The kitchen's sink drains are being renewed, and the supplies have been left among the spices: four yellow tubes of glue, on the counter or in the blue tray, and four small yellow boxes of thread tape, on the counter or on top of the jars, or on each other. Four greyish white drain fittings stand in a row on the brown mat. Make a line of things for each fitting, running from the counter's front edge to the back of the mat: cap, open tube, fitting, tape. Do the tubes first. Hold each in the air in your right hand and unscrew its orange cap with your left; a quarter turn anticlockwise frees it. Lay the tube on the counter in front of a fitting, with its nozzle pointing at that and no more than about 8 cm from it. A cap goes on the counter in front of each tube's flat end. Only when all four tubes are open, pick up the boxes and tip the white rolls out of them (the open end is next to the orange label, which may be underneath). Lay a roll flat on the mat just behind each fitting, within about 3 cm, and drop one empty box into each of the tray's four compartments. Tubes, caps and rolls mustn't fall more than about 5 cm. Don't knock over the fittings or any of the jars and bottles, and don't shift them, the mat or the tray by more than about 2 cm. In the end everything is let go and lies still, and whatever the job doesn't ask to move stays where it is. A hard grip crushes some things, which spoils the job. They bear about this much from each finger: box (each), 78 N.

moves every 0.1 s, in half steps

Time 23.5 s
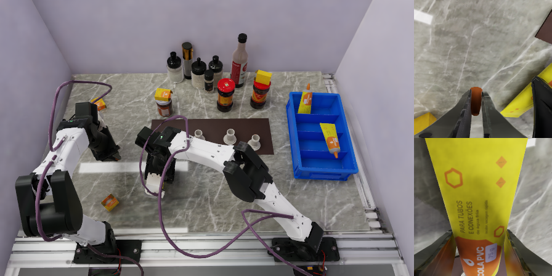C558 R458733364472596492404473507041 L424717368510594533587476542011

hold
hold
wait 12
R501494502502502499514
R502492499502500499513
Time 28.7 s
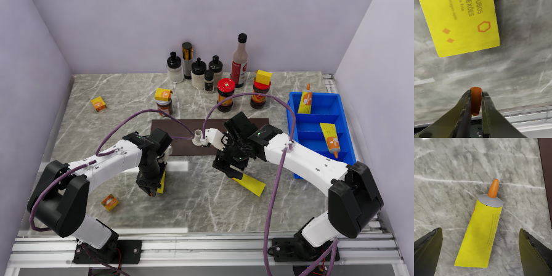C558 R521711358456588519534496594068 L456728340503600501597497476011

R563504496488552510500 L506550494500506504490
R536512494493528504500 L498544494499504506490
R525518494496514500500 L495542489497504507490
R519518497497508499500 L495530492496502505490
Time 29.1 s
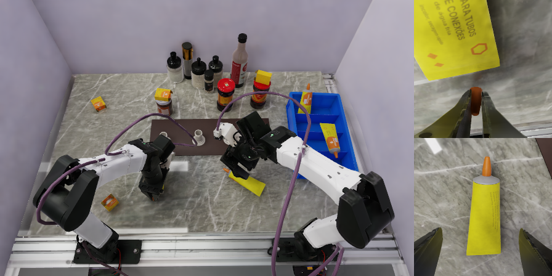C558 R526710358457587523548500588068 L456735339502600500597498475011

R516516499 L494518494496502505490
R513514499 L496506498
R511514498 L496502498
R511516498 L496502498
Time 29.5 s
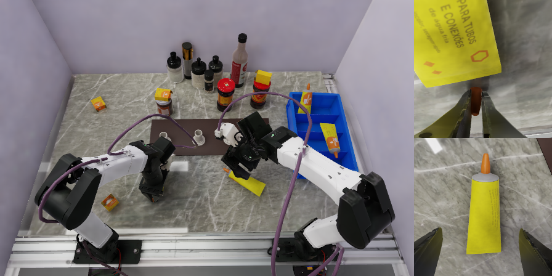C558 R527711357457587523549501587068 L456736339502600500597498475011

R509512499 L496502498
R502506503 L496502498
R497498507 L496502498
R495496508 L496500498
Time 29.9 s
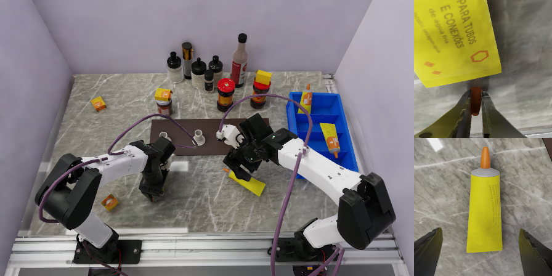C558 R528712357458588523550501587068 L456736339502600500597498475011

R496498505 L496500498
L496502498
L497502499
L497502499
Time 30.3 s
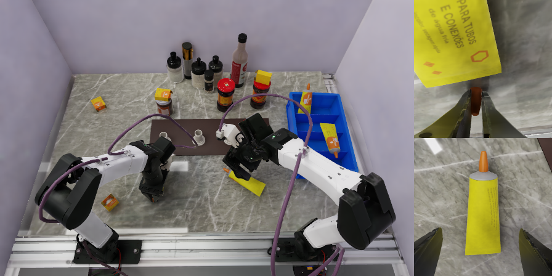C558 R528712358457587524550500587068 L456736339502600500597498475011

L496500498
L496500498
L496500498499500503538
L496502498499500503538
L496502498499500503533
hold
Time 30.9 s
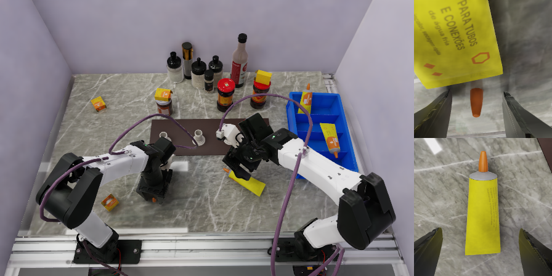C558 R528712358457587524550500587068 L456736339501600499597499474048

hold
hold
hold
R495522510505500504500 L497486495498500501500
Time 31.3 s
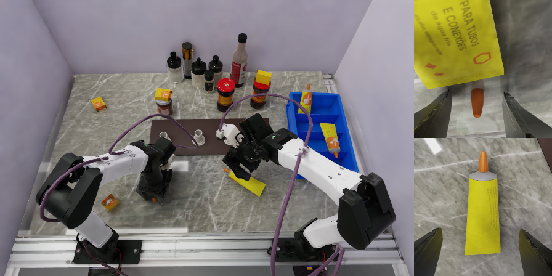C558 R528712358457587524550500587068 L456737339501600500597499474048

R485544521510500508500 L494474490495500503500
R484570524510500508500 L491456486493500504500
R481582531510500508500 L491436486495500503500
R485584526506500506500 L515414505494512487500
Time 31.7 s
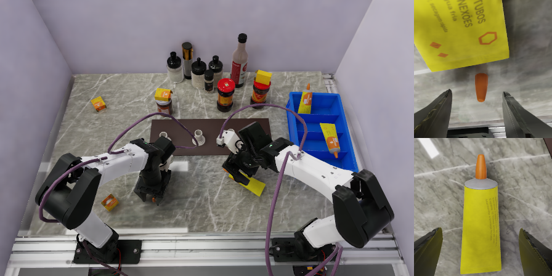C558 R528723358456586526550499587068 L454733337498600496597501474048

R490582518 L533398515495524473500
R495560508501500502500 L564382533489544448500
R498542504498500501500 L585374541484558430500
R498526504 L571394552489544438500
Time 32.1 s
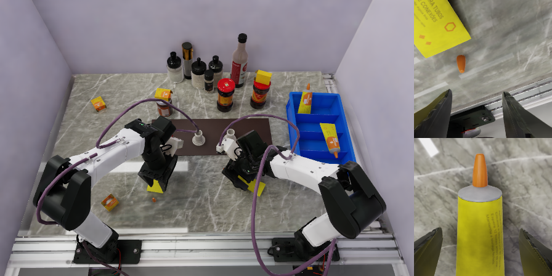C558 R528732358457586526550499587068 L463717345517598495588482457048

R499522503497500499500 L553422554496528455500
R500518500 L528458525496514474500
R500516500 L516474507495508484500
R500514500 L510482496494504487500
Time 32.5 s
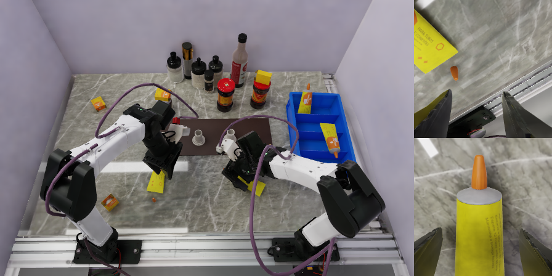C558 R528733358457586526550499587068 L468711351527596492582473450048

R500514500 L508484497495502489500
R500512500 L508484502496500490500
R500512500 L508486505496500490500
R500510500 L508486505499500491500
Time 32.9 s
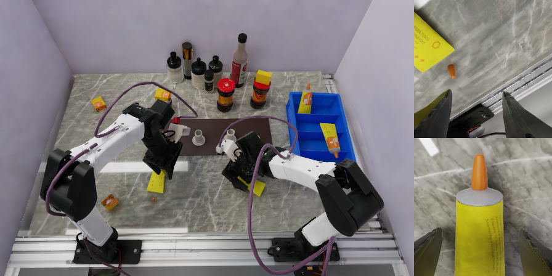C558 R528734358457587525550500587068 L468710350530595491581470450048

R500506500 L506492501498500494500
L503496498
hold
hold
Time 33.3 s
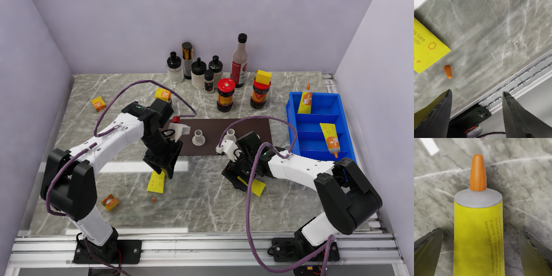C558 R528735358457587525550500587068 L469710350532594490580468450048

hold
hold
hold
R498500501498500501460
R498500501498500501460
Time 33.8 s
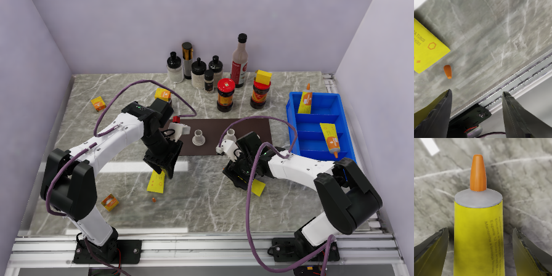C558 R528735358457587524550500587049 L469710350532594490580468450048

R498500501500500500460
R498498501500500500460
R498498501500500500460
R500498500500500500460
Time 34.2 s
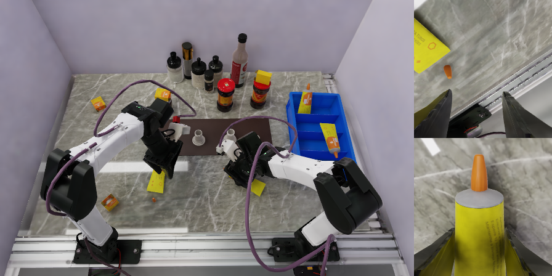C558 R528735358457587524550501587041 L469710350532594490580468450048

R503490493498500497490
R505480490495500496490
R509462487494500494490
R509444487494500494490
R500424496500498500490 L521490522511516479500
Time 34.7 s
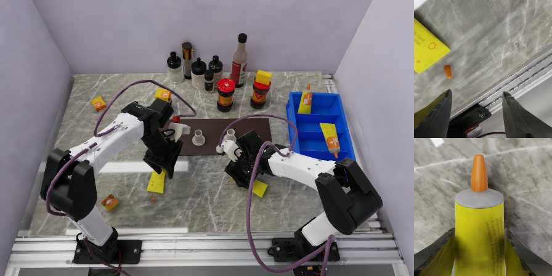C558 R530733356460589520550503586041 L469710350532594490580467450048

R492410505508498505490 L542482544520534457500
R452402537535488525490 L558456558526548436500
R417400564558480544490 L569438568527556424500
R397390570572472554490 L571412564528556421500
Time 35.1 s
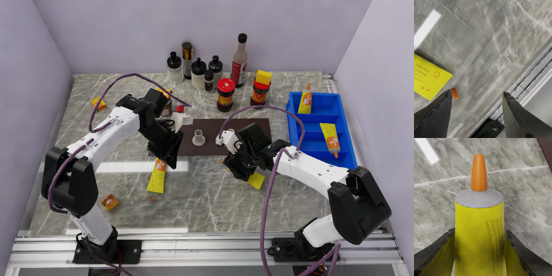C558 R524722361450582530548497588041 L474703359552585492561456433048

R388382566577466558490 L570394558525556420500
R399370550571466552490 L566388548522548430500
R407354540569468549490 L562388539517542437500
R432372527554476537490 L570430532514528455500
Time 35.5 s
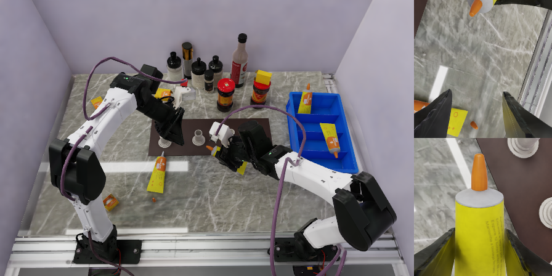C558 R512710368430559541539483591041 L483687371574566491531454417048

R452394514540482527490 L580468530512516466500
R472426508528488518490 L569500508504510481500
R483446506522492512490 L561512495499510487500
R484450505520494509490 L544512487496510490500
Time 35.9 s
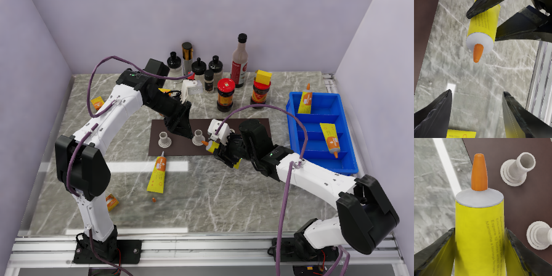C558 R508704369425551542536478591041 L490685374579561491523457413048

R487452506518494510490 L529510489493506493500
R489454505517496508490 L519510493493504493500
R489454505517496508490 L516510492491504494500
R489458505516496507490 L516510492493504493500
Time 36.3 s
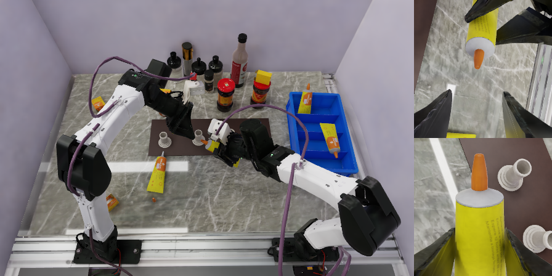C558 R508702369424548543535475590041 L491685374579561490522457413048

R492468505513498506490 L516508492493504493500
R496482505507498503490 L514508491494502494500
R498492504 L511508491493502497500
L507508493
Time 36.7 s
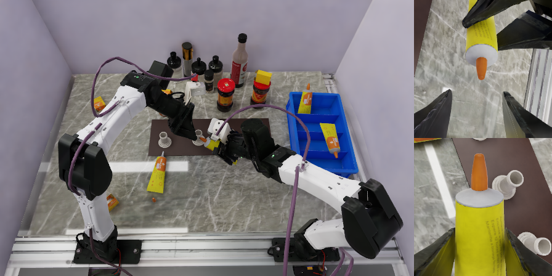C558 R507699369422545544534472590041 L493686373580558488520454414048

L503502498
hold
hold
hold
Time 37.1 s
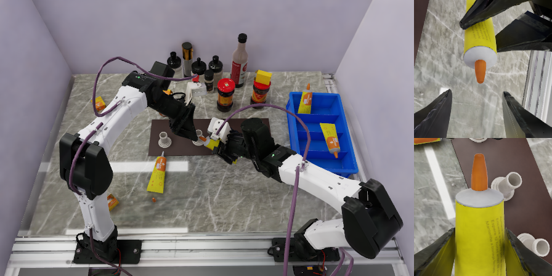C558 R506698369422544544534472590041 L493686373581558487520453414048

hold
R502506499
R502506499
R502506499
R499506498
R499506498
R502506499
R503504501
R503504501
R499504498
R499504498
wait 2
L508502502503496501500
L519504504504494502500
L527508502506494501500
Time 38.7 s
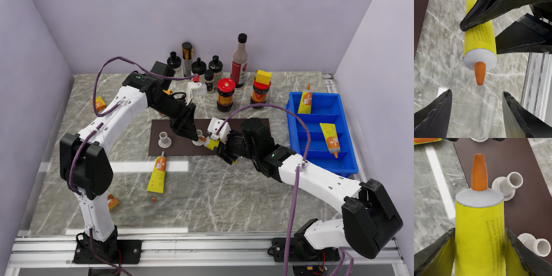C558 R506698369422545544534472590041 L494686373581558487521452415048

L529514498507496503500
L529522494504498502500
L525524491
L517518497
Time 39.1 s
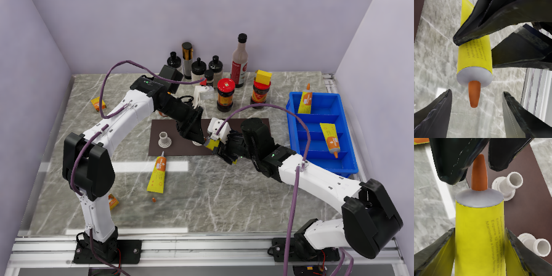C558 R506698369422545544534472590041 L499689371580558486521451415048

L509512499506498501500
L502502503508498502500
L500500504508498502500
L499500503508498502500
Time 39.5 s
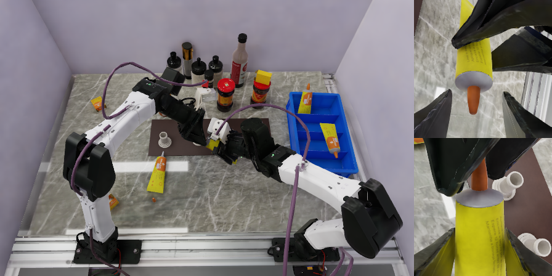C558 R506699369422545543534472590041 L500690371580559486521451415048

L499498503507498500500
L499498503506500501500
hold
L499492498
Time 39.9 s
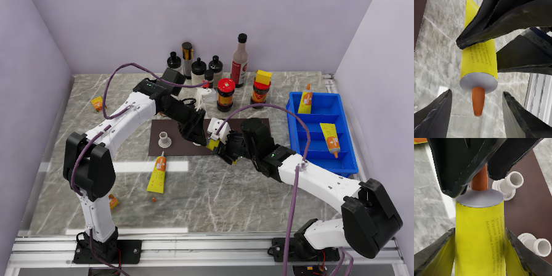C558 R506699369422545543534472590041 L500691371579560488522453415048

L499492498
L499492498
L499494498
hold
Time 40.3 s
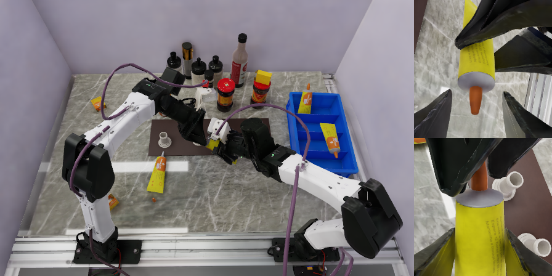C558 R506698369422545543534472590041 L500690371579560488522454414048

hold
hold
L500500500500500500460
L500500500500500500460
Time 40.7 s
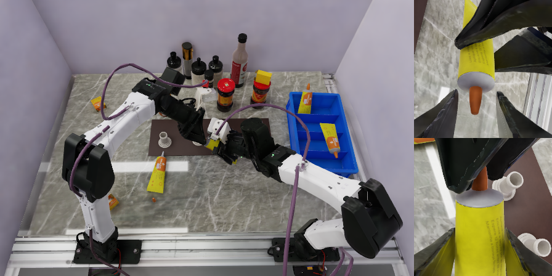C558 R506698369422545543534472590041 L500690371579560488522454414024

L500500500500500500464
L499500498499500498490
L500500500499500498491
L499500498499500498491
L501498497471480502491
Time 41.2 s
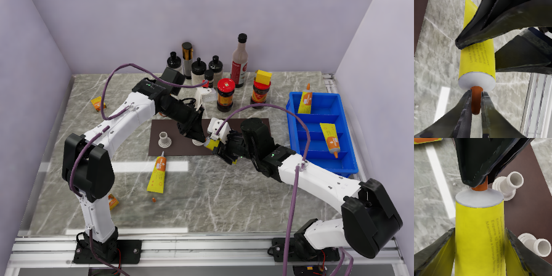C558 R506699369422545543534472590041 L500690371579560489522454414011

L501498494442460506491
L501498497415440508491
L505498497399430509491
R503504501 L506502498389426508491
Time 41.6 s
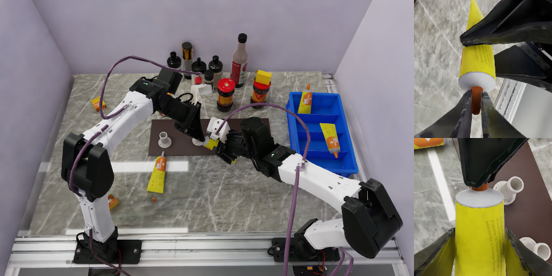C558 R505697369421544542533472590041 L498689371579561491544434439011

R506508501 L510508501385424509491
R506510498 L508510502382422508491
R506512498 L510510501379420507491
R506512498 L508510502380420505491
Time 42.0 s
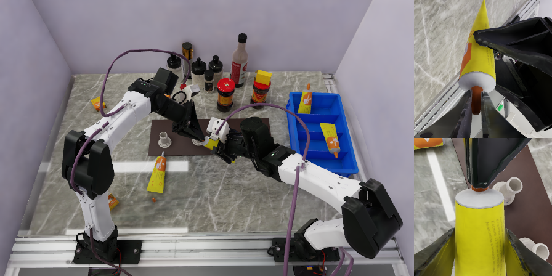C558 R505697369421544543533472590041 L498690371579561492561421495011

R506510498 L509510504380420505491
R504508500 L509508504382420504491
R503504501 L508504505386420506491
L504502502415440504491
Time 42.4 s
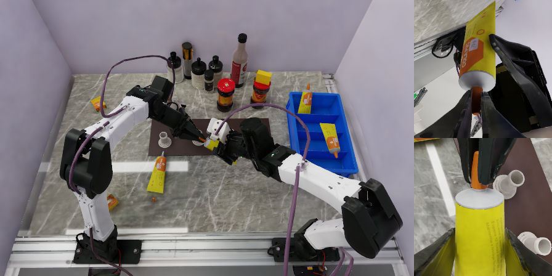C558 R507699369423546543534472590041 L498693371579560490554438557011

L498500501444460505491
R496496500 L493494500469480500491
R496496500 L486492497481490500491
R497498499 L480488494486494500491
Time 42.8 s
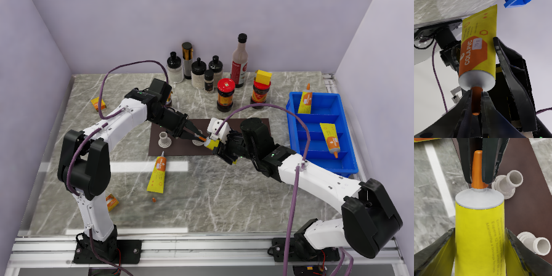C558 R507699369423546544534472590041 L497692371579560490549448570011

L476484492487498499491
L463478490486498500491
L454470491487500499491
R498496501 L460468500493500500491
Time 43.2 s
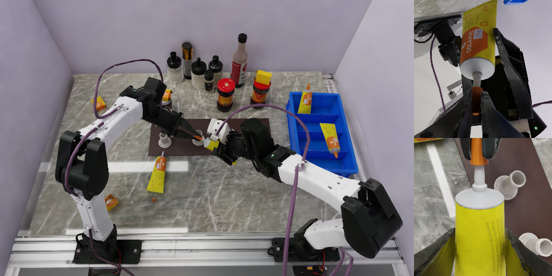C558 R506699369422545543534473590041 L493690371579560489547451573011

R499494503 L465470505497498499491
L482476505
L488482503
L492484503
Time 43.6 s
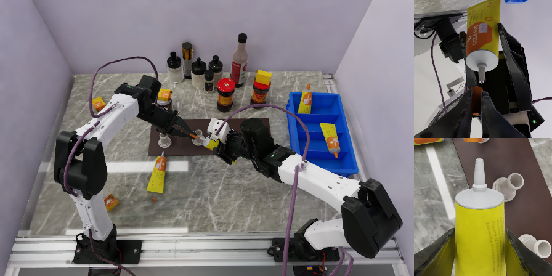C558 R506699369422545543534472590041 L491689371579560488547452574011

L493484504
L494484506
L494484506
L496486505
